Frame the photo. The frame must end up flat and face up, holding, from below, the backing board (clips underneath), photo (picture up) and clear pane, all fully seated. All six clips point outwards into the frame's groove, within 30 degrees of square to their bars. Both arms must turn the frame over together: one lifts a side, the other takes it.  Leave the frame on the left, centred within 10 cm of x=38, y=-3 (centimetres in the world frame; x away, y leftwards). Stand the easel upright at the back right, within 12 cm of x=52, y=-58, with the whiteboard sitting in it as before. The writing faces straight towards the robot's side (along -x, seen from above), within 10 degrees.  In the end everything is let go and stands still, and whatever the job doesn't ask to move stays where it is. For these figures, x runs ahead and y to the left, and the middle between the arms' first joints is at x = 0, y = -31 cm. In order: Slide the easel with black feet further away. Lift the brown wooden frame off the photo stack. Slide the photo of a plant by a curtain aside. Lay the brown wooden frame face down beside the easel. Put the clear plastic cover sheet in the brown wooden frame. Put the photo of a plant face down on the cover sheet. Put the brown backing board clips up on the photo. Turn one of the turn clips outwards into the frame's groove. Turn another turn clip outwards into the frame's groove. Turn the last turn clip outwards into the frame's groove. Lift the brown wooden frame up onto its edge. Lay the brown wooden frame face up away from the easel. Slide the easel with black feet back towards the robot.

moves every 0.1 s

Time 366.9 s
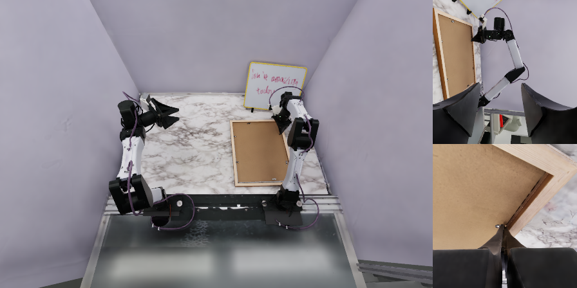C560 R601736406498600505590499544000 L457657380579511561513401501060

R498468494500496502500
R498454496505491503500
R498455488508484503500
R498457479509479504500
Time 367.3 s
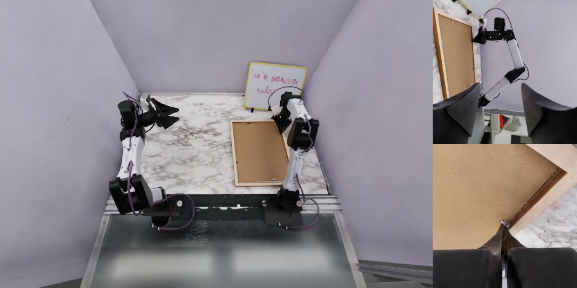C560 R600734402495600501586504551000 L457657380579511561513401501060

R498459469510475504500
R499463471512473505500
R500469474513473505500
R500475476513472505500
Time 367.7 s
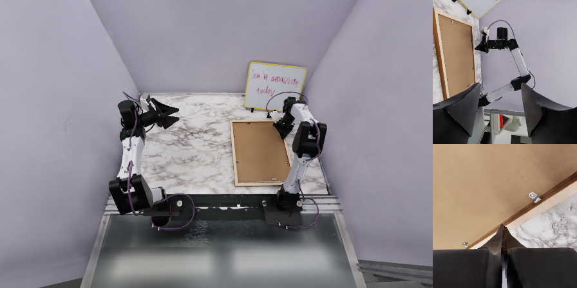C560 R599730389489599500570507571000 L457657380579511561513401501060

R500477475513472505500
R500477474512472505500
R500477474511472503500
R501477474510472501500
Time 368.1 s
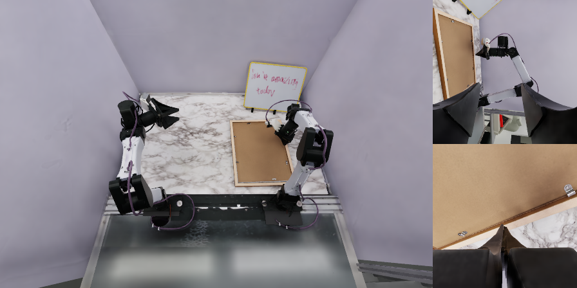C560 R599729379485599501549507587000 L457657380579511561513401501060

R499479473509471499500
R499481471507471497500
R499482471506472496500
R500483470505472494500
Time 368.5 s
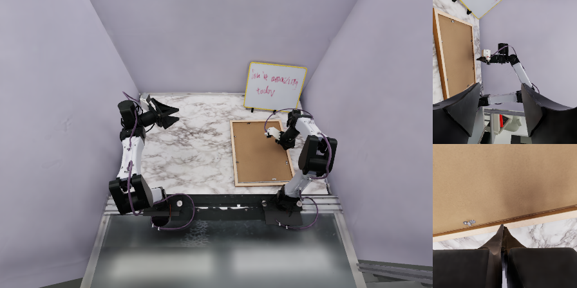C560 R598728370485599499524504597000 L457657380579511561513401501060

R501483469504472493500
R502484468504471492500
R500485472505472492500
R499487475507473492500
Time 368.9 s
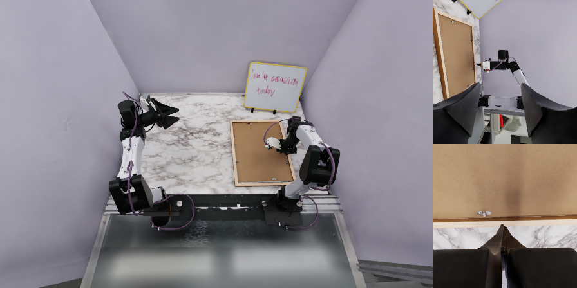C560 R598727361490599498499502600000 L457657380579511561513401501060

R499495480505480494500
R500501486504486495500
R501504492503492496500
R500504494502494497500
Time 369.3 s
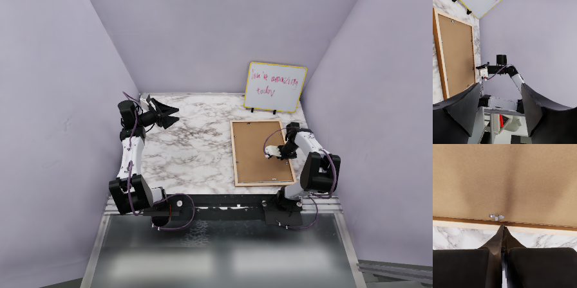C560 R598730356493600497486502599000 L457657380579511561513401501060

R500501496503496497500
R500499496503497498500
R500499496503497498500
R500499495502498498500
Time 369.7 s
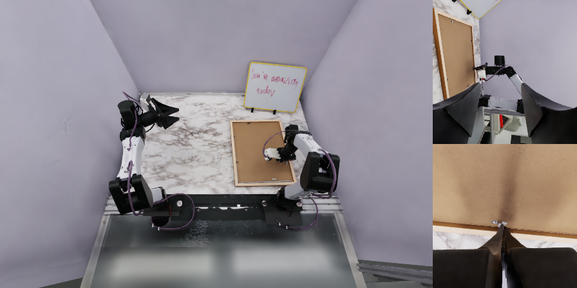C560 R598733354493600496483502599000 L457657380579511561513401501060

R500499496502499498500
R500497497
R500496498502499498500
R500494498
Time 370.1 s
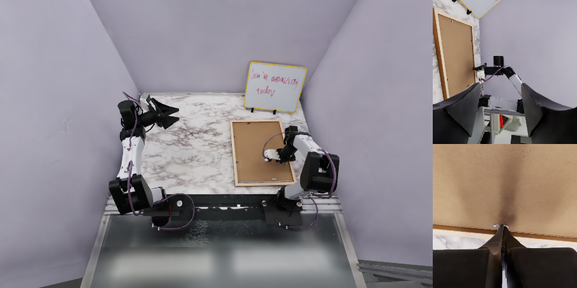C560 R598735354494600497483502599000 L457657380579511561513401501060

R500494498
R500494497
R500494497
R500493497
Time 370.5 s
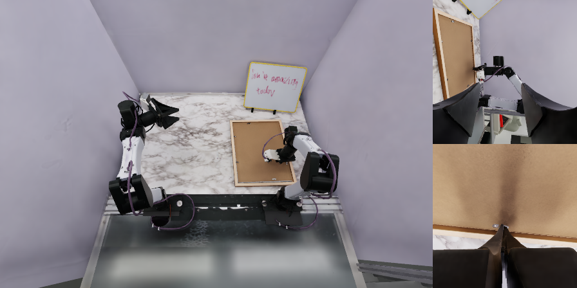C560 R598734354494600497482502598000 L457657380579511561513401501060

R500493498
R500495498
R500498497
R500500496
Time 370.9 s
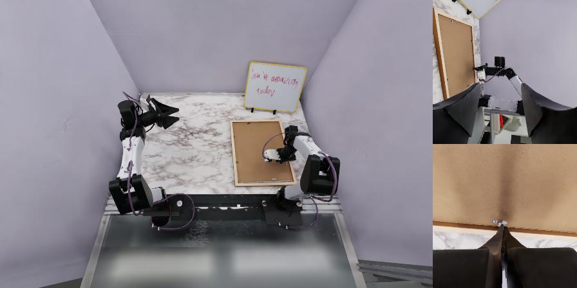C560 R598733354495600499482500598000 L457657380579511561513401501060

R500501497
R500501498
hold
hold
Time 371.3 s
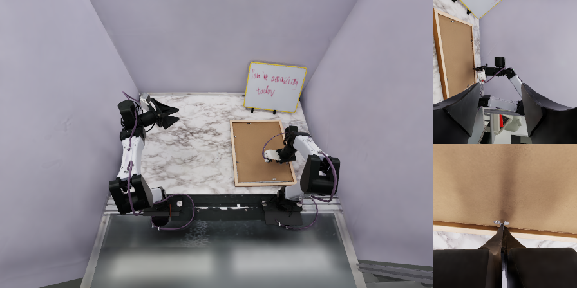C560 R598733353495600498482501598000 L457657380579511561513401501060

hold
R503503500501499500500
R505505501
R505508501
R505509504
R505508505503499500500
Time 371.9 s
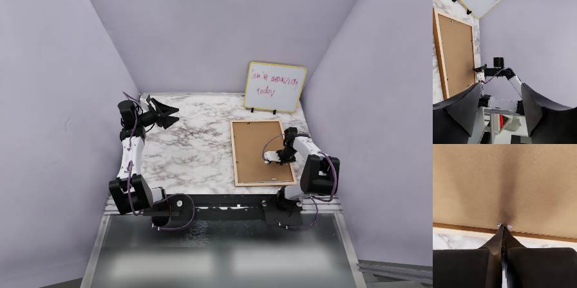C560 R598734352495600497480502598000 L457657380579511561513401501060

R505509505
R504510504
R503509504502500500500
R503507505
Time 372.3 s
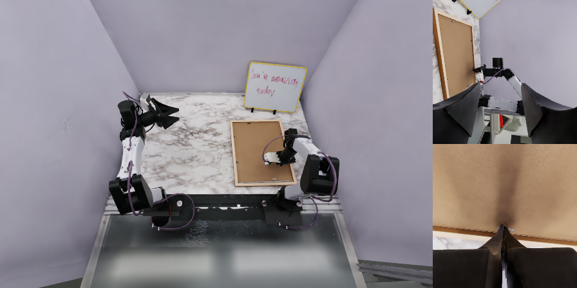C560 R598736352495600497479502598000 L457657380579511561513401501060

R503506505
R503506505
R503506505
R503506505
R503506503
R503505503
R503505503
R503505503
R503505503
R503505503
R503505503
R503505503
R503505503
R503505503
R503505503500509500500
R503505504501517500500
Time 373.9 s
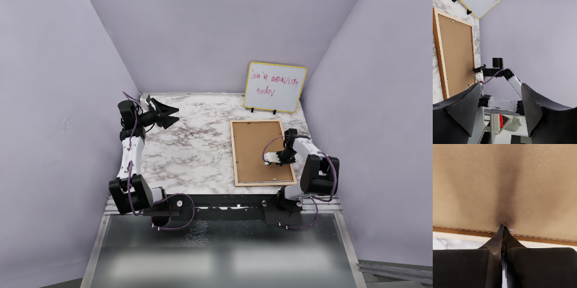C560 R598736352495600498481501598000 L457657380579511561513401501060

R504505505500523500500
R504505505500526500500
R504505505500526500500
R505502505501526499500
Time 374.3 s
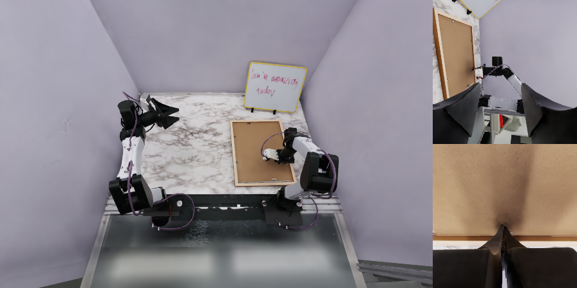C560 R598737353494600499500501600000 L457657380579511561513401501060

R505502504500526500500
R505502504500527500500
R505502504499527500500
R506502503499527499500
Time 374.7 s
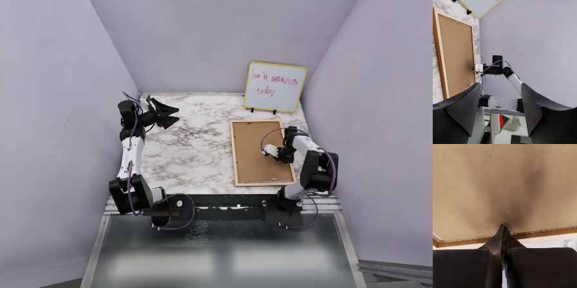C560 R598737353494600501521501598000 L457657380579511561513401501060

R506502503499525499500
R506502502499523499500
R506502502499517499500
R505502501499512499500
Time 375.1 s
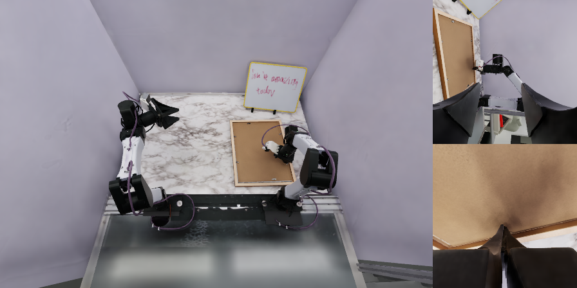C560 R598737354494600501537501593000 L457657380579511561513401501060

R505502500499508499500
R505502500499506499500
R505502500499505499500
R505502500499505499500
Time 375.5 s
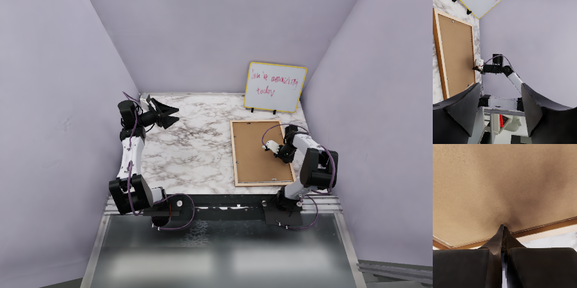C560 R599737354494600502539501592000 L457657380579511561513401501060

R505502500499505499500
R505502500499505499500
R505502500499504499500
R505502500499504499500
R505502500499504499500
R505502500499504499500
R505502500499504499500
R505502500499504499500
R505502500499504499500
R502494499498502499500
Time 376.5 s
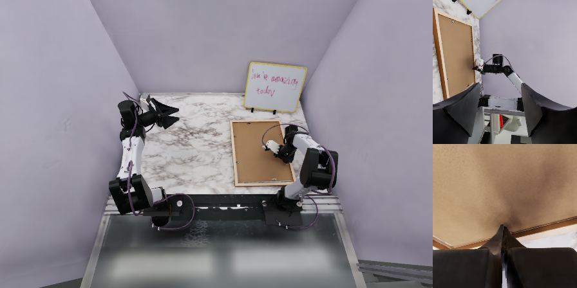C560 R599737354494600502539501592000 L457657380579511561513401501060

R500487497497500500500
R502483499498494499500
R503480501500489499500
R505481504502482499500
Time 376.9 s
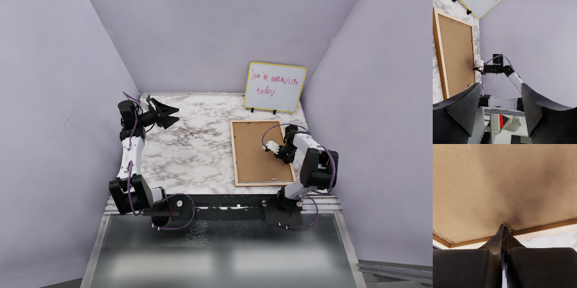C560 R599736353494600498534503594000 L457657380579511561513401501060

R506483507504478499500
R506486507504481499500
R506491505503484499500
R504494502502488500500
